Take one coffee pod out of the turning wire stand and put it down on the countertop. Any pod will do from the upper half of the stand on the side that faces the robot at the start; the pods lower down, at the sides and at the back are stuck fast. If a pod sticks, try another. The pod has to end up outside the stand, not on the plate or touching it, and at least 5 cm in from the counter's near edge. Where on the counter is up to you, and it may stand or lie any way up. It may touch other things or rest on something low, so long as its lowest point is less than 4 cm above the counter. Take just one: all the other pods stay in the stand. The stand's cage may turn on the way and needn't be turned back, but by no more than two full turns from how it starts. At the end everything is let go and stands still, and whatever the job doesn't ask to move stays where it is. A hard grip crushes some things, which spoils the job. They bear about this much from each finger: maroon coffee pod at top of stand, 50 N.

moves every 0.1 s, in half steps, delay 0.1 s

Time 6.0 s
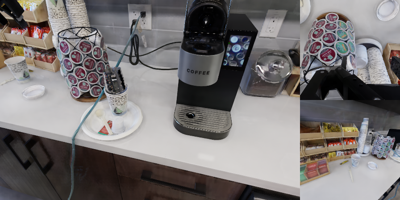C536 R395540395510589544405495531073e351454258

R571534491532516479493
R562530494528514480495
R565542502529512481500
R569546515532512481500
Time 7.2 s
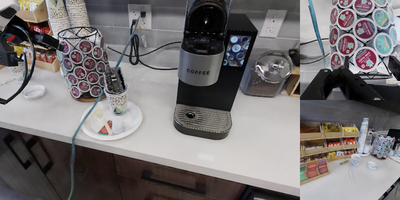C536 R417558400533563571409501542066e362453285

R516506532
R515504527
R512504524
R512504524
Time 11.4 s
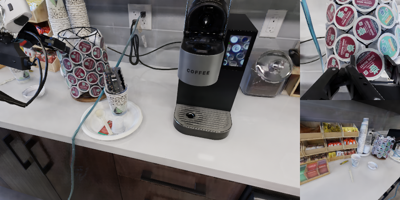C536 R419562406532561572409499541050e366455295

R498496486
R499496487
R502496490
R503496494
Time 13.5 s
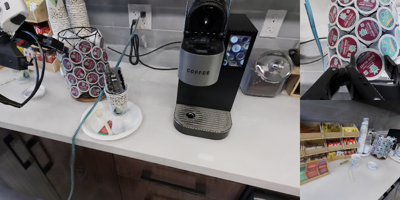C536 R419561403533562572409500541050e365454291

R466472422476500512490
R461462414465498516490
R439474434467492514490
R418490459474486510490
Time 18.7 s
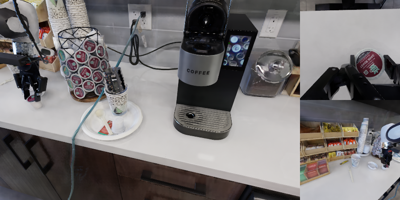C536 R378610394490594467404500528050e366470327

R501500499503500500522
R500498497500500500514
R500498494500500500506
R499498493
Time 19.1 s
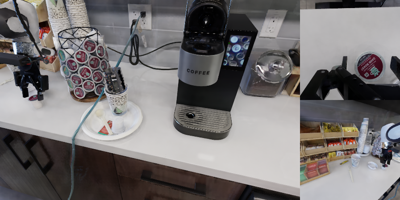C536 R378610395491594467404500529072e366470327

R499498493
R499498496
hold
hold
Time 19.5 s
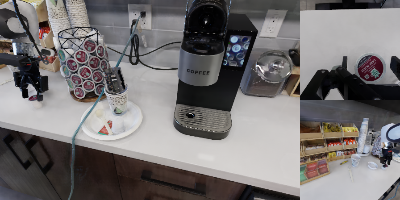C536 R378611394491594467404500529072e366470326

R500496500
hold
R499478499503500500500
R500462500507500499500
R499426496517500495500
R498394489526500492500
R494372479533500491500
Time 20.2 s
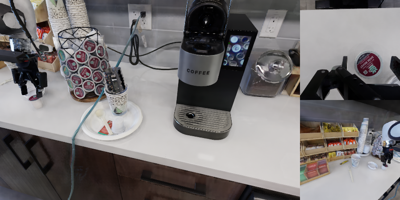C536 R378605395492596472404500528072e365467322

R491362470536500489500
R488400470526500492500
R490440471516500496500
R494480481507500499500
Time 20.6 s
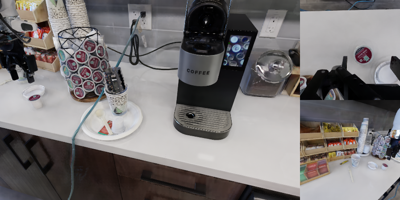C536 R378588394496599487404500528072e361457305

R496502493
R499510501
R500510506
R501506507
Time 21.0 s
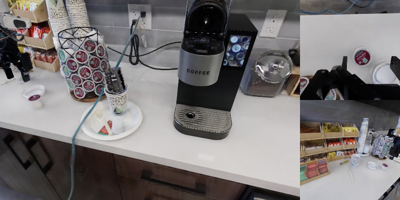C536 R377586391497599489404500528072e360455300

R501504507
R500504506
R500502506
R500500506
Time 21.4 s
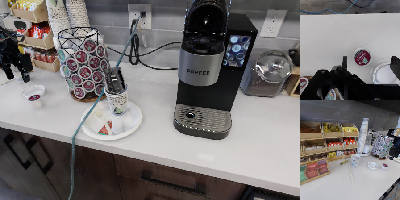C536 R377587391497599489404500528072e360456300

R501498507
R500498506
hold
hold
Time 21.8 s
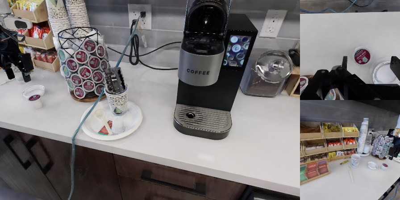C536 R377587392497599489404500528072e361456301

hold
hold
hold
hold
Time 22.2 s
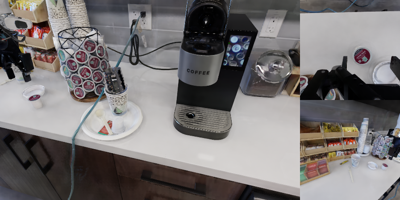C536 R377587392497599489404500528072e361456301

hold
hold
hold
hold
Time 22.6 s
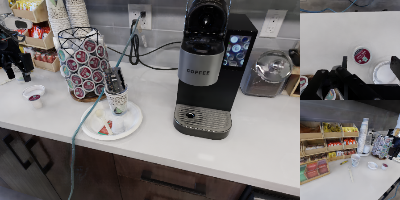C536 R377587392497599489404500528072e361456301

hold
hold
hold
hold
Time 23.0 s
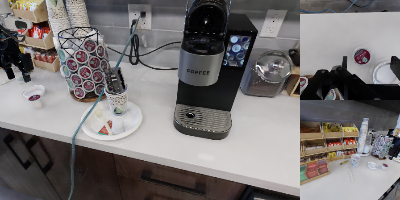C536 R377587392497599489404500528072e361456301

done
